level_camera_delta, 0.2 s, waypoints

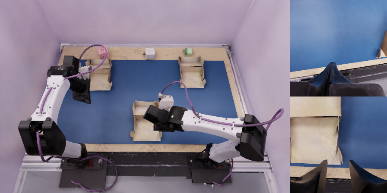R 81 856 316, -5 87 49, 100 5 0, 36. L -265 798 418, 18 96 21, 98 -18 -1, 0. Camera 959, 0 88 48, 100 0 0

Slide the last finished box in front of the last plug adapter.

R500500500500500500501 L497502497498501501500
